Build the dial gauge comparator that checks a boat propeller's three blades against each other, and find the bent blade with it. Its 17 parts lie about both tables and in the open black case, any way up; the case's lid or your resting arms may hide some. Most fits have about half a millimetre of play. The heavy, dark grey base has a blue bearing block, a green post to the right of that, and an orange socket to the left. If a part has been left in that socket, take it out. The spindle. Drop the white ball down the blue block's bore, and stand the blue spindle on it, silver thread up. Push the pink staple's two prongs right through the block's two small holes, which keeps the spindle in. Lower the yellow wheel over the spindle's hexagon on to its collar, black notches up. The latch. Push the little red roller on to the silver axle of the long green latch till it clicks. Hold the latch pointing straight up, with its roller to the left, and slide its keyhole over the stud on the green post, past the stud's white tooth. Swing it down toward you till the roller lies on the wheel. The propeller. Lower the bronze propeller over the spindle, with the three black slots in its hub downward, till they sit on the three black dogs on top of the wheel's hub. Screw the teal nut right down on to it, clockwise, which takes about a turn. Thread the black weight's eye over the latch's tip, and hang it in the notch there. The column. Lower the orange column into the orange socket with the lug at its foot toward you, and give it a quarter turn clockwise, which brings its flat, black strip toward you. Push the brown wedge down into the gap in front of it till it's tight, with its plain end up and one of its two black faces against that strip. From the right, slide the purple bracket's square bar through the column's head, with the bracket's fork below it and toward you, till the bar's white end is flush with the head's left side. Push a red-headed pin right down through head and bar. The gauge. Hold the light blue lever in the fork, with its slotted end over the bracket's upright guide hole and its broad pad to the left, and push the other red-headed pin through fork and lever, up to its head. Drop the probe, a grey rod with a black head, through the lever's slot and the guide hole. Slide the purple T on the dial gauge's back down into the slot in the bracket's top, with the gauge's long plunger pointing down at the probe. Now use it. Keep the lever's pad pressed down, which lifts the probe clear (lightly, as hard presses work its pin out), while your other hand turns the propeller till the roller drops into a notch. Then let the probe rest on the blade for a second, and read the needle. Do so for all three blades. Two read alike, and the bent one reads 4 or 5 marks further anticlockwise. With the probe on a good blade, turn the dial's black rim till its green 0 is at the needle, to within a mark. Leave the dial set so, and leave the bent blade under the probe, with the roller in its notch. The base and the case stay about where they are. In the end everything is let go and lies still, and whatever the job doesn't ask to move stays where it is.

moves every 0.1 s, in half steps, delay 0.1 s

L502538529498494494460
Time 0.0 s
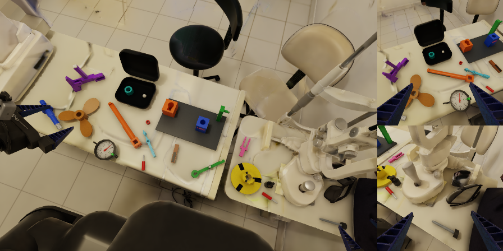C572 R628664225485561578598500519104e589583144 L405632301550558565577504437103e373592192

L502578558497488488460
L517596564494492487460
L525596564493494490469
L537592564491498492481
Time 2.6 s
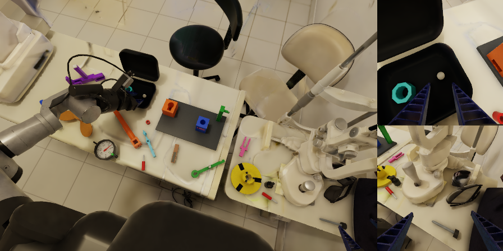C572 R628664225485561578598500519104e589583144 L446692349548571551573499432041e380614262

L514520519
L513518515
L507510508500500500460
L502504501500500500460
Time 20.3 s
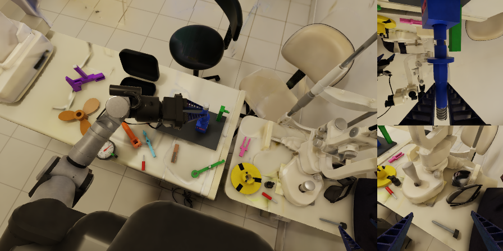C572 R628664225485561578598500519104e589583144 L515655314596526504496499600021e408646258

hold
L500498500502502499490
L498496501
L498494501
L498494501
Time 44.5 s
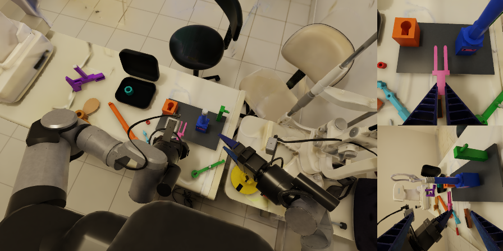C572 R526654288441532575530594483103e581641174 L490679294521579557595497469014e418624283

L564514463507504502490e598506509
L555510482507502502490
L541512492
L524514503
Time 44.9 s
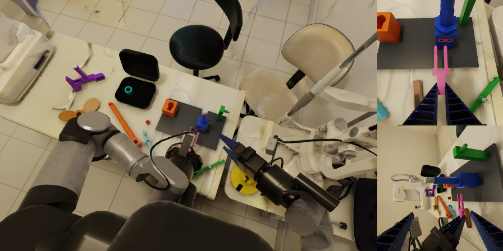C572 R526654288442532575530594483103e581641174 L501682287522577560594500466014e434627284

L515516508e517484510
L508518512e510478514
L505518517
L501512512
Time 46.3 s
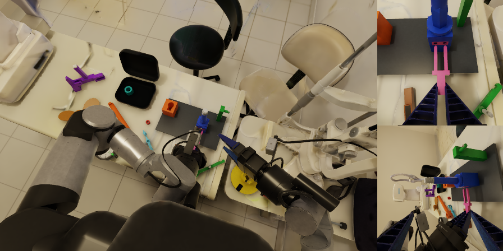C572 R526654288442532575530594483103e581641174 L505687290522577560594500466014e437623286

L502500508
L502498508e509478510
L504498507e512474511
L503496512
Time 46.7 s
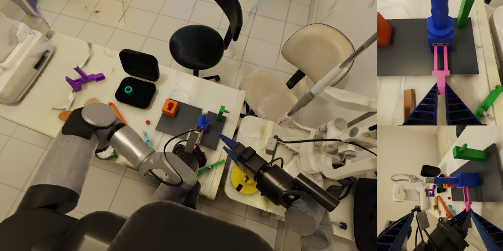C572 R526654288442532575530594483103e581641174 L505687292522577560594500466014e438621287

L502500508
L502500508
L504498507e509480508
L502498506e509480508
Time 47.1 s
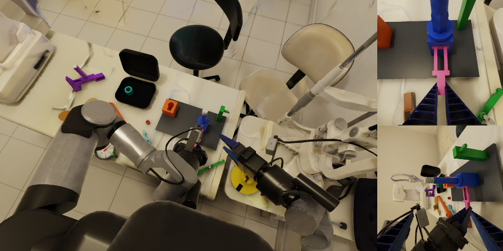C572 R526654288442532575530594483103e581641174 L505687293522577560594500466014e439619288

L502498506
hold
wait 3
L504498505
L505498511
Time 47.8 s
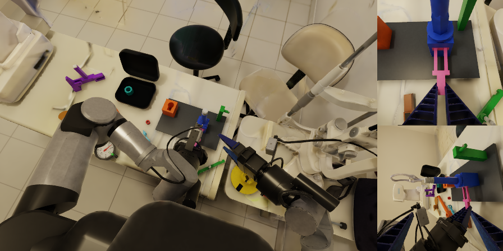C572 R526654288442532575530594483103e581641174 L506687293522577560594500465014e439616289

L506498515
L506498515
L506498515e508480506
L506498515e509478508
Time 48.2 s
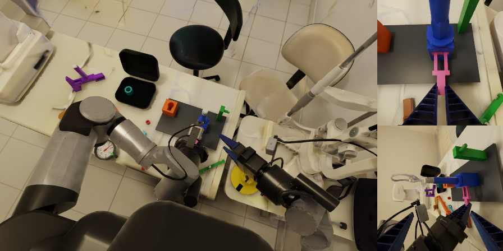C572 R526654288442532575530594483103e581641174 L507687296522577560594500466014e439615290

L506498515
L506498513
L506498513
L506498515
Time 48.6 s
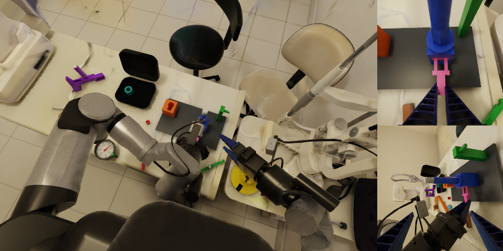C572 R526654288442532575530594483103e581641174 L507687298522577560594500465014e440612291

L506498515
L506498515
L506500515e506486505
L506500515e506486505
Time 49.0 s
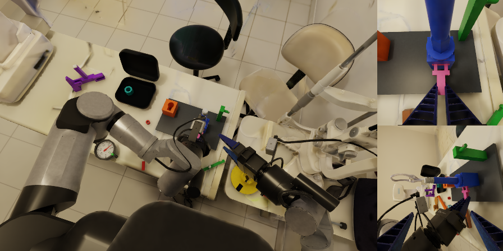C572 R526654288442532575530594483103e581641174 L508687301522577560594500466014e440611291

L506500513
L506500513
L505500509
L504500505
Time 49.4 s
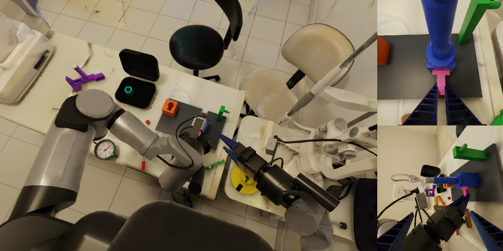C572 R526654288442532575530594483103e581641173 L509687303522577560594500465014e440610291

L503500503
L501500504
L500500500
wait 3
R513492459497500497500 L500500500500500500514
R526482417493502496500 L500500500500500500513
R537482400489502497500 L492480486500500500511
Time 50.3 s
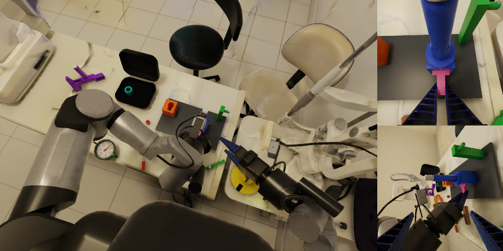C572 R528653282442534574531593482103e582638168 L509687303523576560594500465020e440609292

R542486402489502497500 L485460471502502499500
R554494407491502496500 L483456486510508497500
R562500411491500496500 L479464508515514496500
R572504417493502498500 L469460523521522492500
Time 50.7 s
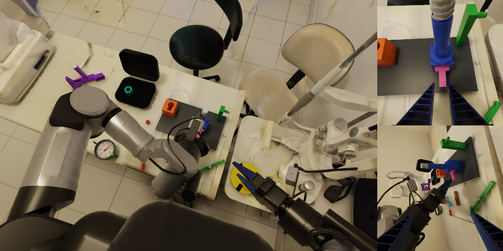C572 R536650263442540572532591475103e580626150 L507679302526573563593500462025e437606292

R577506421496502499500 L470452525526532490500
R586510429499502502500e467474459 L490456501515540496540
R592510438e481482476 L514464475501544502540
R593514456505504503500 L542468457492546502530
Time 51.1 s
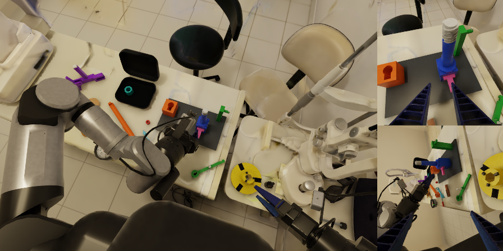C572 R551651247442541570533591474103e573620140 L504670304545563563581501441048e423599293

R587516470509502504500 L550480444488544501511e476472497
R572518491509502504500 L564492427483542499500e491496498
R559518508509502502500 L568504420479538498500
R541516513509500502500 L574516416482536497500
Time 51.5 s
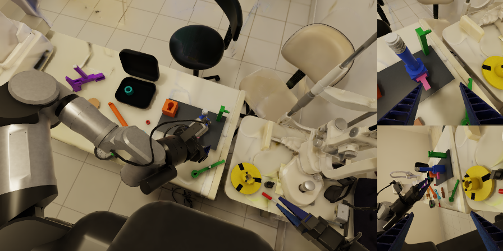C572 R567655242442536573531593479103e574622141 L515667291562568539558494419068e420593293

R533514513507500502500 L575522420490534495500
R526510511 L573534421494534495500e544558500
R522508510504500501500 L570542425497532497500e546570495
R512504507 L572546433500528500500
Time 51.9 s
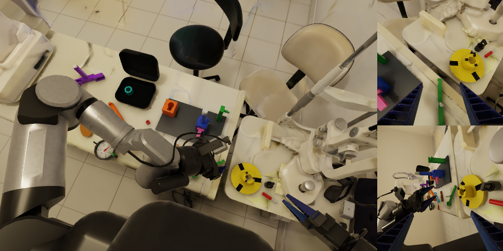C572 R574658244441533574531594482103e577625145 L531672275571568518535488407068e429599293

R503500503 L574546441507528502500
L564540456512524505500
L554534470512520507500
L539526478510514507500e550518487
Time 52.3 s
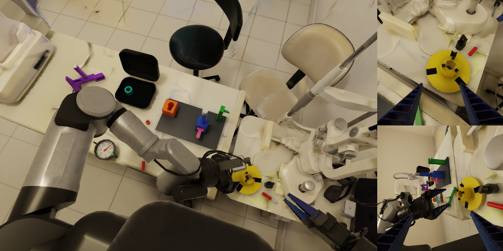C572 R575658244441532574531594483103e577625146 L545680264573568508517493402068e443607292

L531520485508510506500e536518487
L525518486505508503500
L521514488505508503500
L512508490503504503500
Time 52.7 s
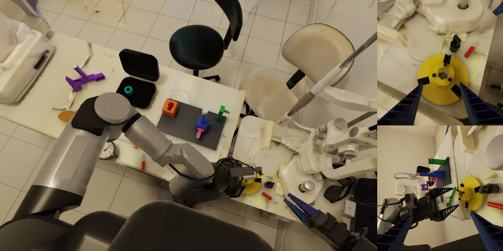C572 R575658244441532574530594483103e577625146 L551684261571570507510499400068e451609290

L505504494
hold
hold
hold
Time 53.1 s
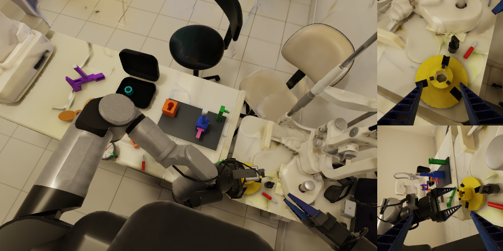C572 R575658244441532574530594484103e577625146 L552685260571571506509500400068e453609289

hold
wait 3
L509508502
L518516505
L518518503
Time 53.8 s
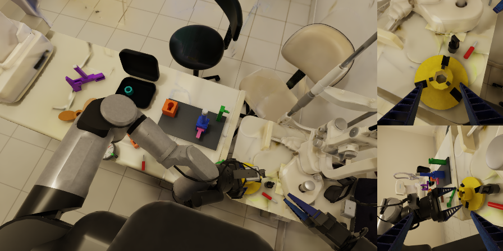C572 R575658244441532574530594484103e577625146 L553686260570571506509501400068e454610289

L515518502
L513516500
L513514500
L506508500499500498460
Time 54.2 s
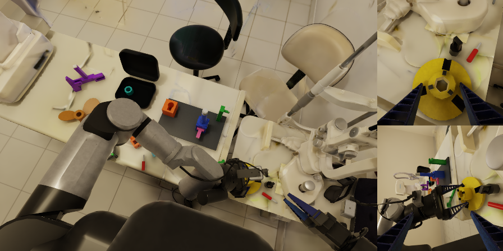C572 R575658244441532574530594484103e577625146 L556689261570571507509501400068e456611287

L502504499499500498460
L499502498498500501460
L500502500498500501460
L498502501498500501460
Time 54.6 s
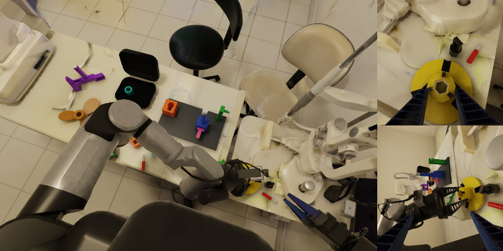C572 R575658244441532574530594484103e577625146 L557690261571571506508500400046e457612287

L498502501500500500460
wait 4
L499480502
L498458507502502499490
L499444534513508488490
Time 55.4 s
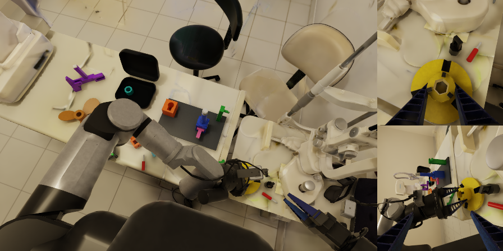C572 R574658244441532574530594484103e577625146 L556688261570571506508500400046e455611288

L495444556521512479490e440496517
L486446573526514476490e418508518
L487438579529514471490
L488432587524506474490
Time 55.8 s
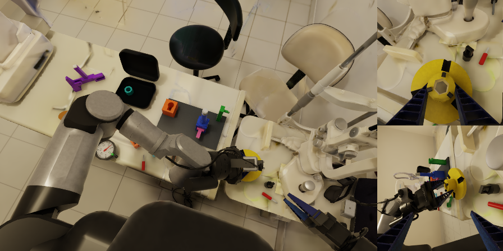C572 R574658244441532574530594484103e577625146 L554677273580559510501516401046e444609291

L487430585517500478490
L496420580502484487490
L497418574488470495490
L503412560484466501490e507456508
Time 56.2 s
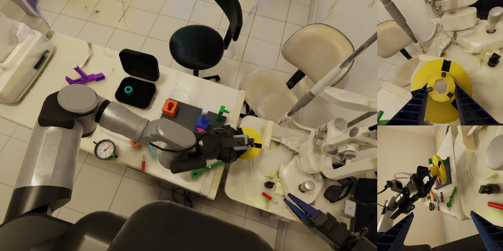C572 R574658244441532574530594484103e577625146 L551665291585550519510521403046e433605293

L501418554481464506490e514456506
L499426538478466509490
L496430530478466511490
L478430531479470514490
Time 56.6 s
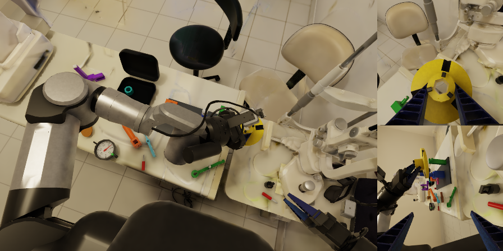C572 R574658244441532574530594484103e577625146 L549652300574560531535507406046e435595294

L463426531482476516490
L437430541491486511490
L422438539496498507490e426472495
L409456537e404494491
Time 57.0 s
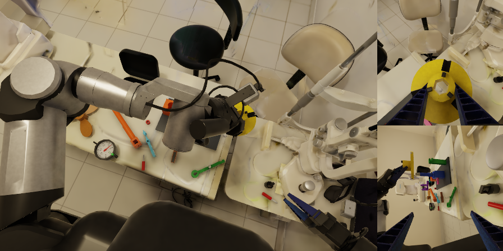C572 R574658244441532574530594484103e577625146 L538640307562572533547500412046e431582294

L408468533499504496490
L417484528499506496490
L430490525499504496490
L456500515
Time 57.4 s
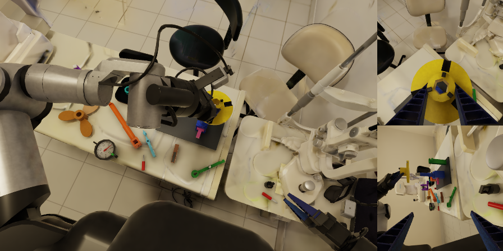C572 R574658244441532574530594484103e577625146 L519636314562572530544499410046e413581290

L476508509501502498490
L492518500e487520498
L499524502e494526502
L504524499
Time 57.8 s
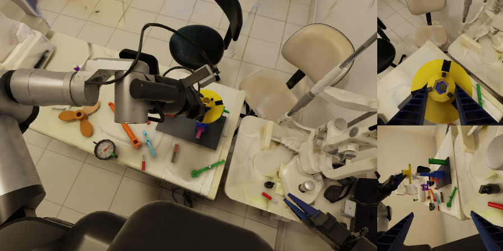C572 R574658244441532574530594484103e577625146 L514639315563572530544499410046e406583288

L506520498
L503510497
L503500497
L506494500
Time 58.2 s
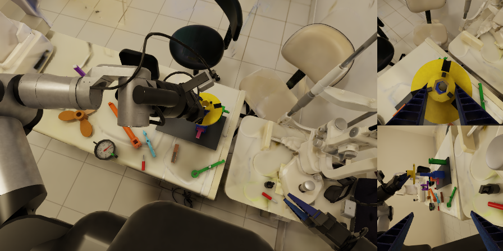C572 R574658244441532574530594484103e577625146 L514644315563572530544499410046e406586288

L504494501
L504494501
L504494501
L504494501
L502496501
L502496499
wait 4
L500500500
L500502500
L500504500
L499508498
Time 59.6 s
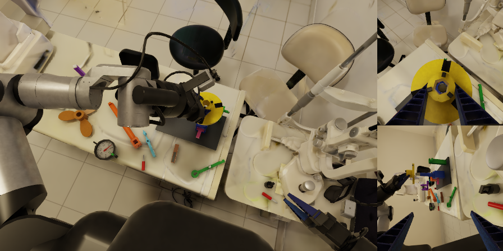C572 R574658244441532574530594484103e577625146 L514643315564571530543499410046e406586288

L499510498
L499512498
L499510498
L499510498
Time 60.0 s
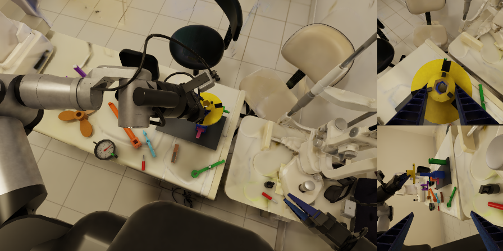C572 R574658244441532574530594484103e577625146 L514644315564571530543499410046e406586289

L499512498
L499512498
L499512498
L499512498
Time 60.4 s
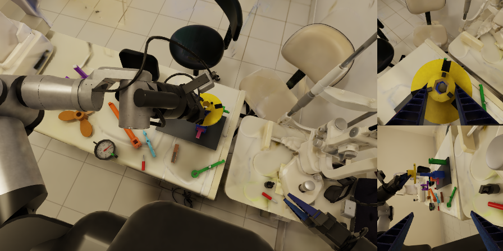C572 R574658244441532574530594484103e577625146 L515645315564571530543499410046e406587289

L498512499
L500500500500500500490
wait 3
L498500499
L498496499
L497494497
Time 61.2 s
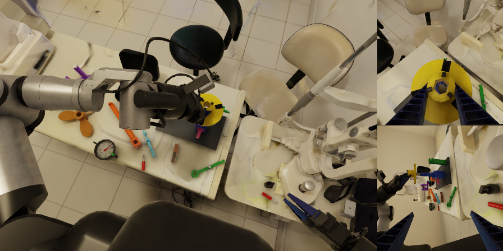C572 R574658244441532574530594484103e577625146 L515645315564571530543499410046e406587289

L498494499
L498500499
L500504500
L500506500
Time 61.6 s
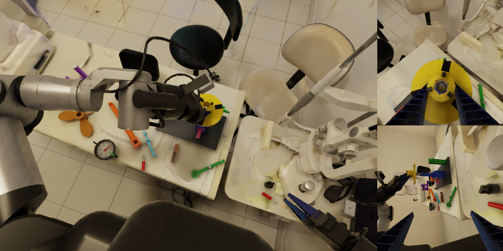C572 R574658244441532574530594484103e577625146 L514644315564571530543499410046e406586288

L499508498
L499510498
L499510498
L499510498
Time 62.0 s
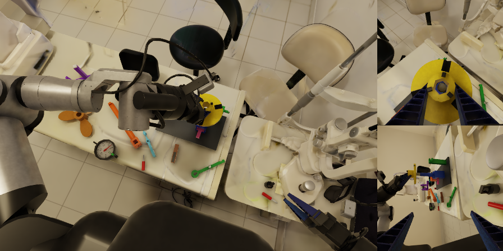C572 R574658244441532574530594484103e577625146 L514645315564571530543500410046e406587288

L499508498
L501506498
L501504498
L499504498
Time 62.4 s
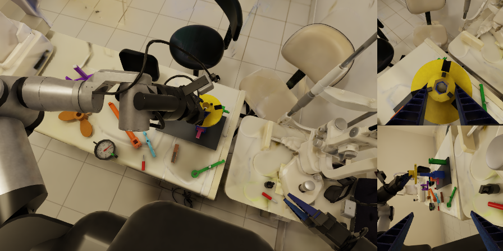C572 R574658244441532574530594484103e577625146 L514646315564571530543500410046e406587288

hold
hold
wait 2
L500508500
L500516500
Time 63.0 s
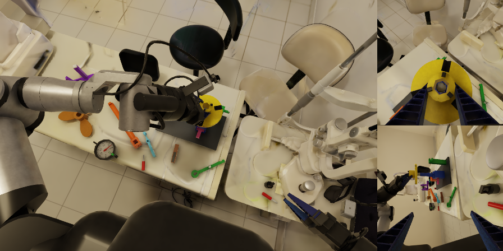C572 R574658244441532574530594484103e577625146 L514646315564571530543500410046e406588288

L499520498
L501520498
L502518499
L500518500
